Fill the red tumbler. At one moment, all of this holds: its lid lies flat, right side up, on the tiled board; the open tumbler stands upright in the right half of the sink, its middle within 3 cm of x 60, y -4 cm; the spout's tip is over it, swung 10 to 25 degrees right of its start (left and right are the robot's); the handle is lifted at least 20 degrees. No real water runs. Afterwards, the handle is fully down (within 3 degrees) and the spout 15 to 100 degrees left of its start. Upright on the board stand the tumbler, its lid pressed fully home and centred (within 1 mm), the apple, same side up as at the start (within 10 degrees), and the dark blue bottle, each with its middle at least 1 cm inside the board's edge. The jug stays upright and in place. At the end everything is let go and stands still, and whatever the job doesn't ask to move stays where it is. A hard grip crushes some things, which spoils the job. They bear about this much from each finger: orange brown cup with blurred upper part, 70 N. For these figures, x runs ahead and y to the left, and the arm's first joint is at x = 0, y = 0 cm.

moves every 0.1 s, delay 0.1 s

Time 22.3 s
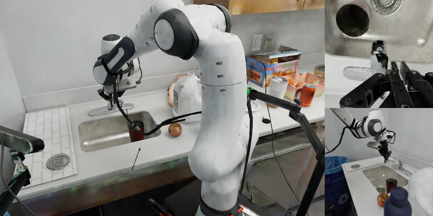C530 R440641506486595527412500453012e519534406

R523499509
R519501509
R509501504
R503501501
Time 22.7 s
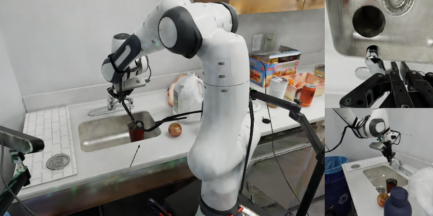C530 R448641509486595527412500453012e522533405

hold
hold
hold
R493500506
R486500514
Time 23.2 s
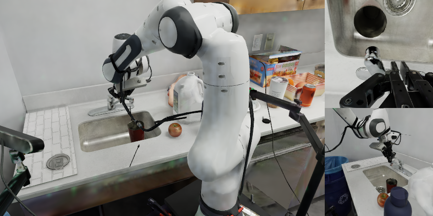C530 R447641509485595527412500453012e520534407

R477501525
R473502529
R478495525
R486488518
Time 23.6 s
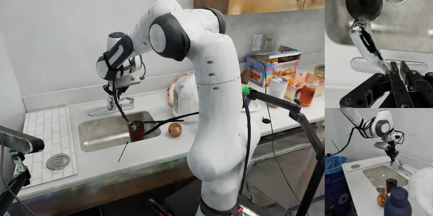C530 R438641520485595527412500453012e515538413

R492482515
R491482516
R490486519
R488487519
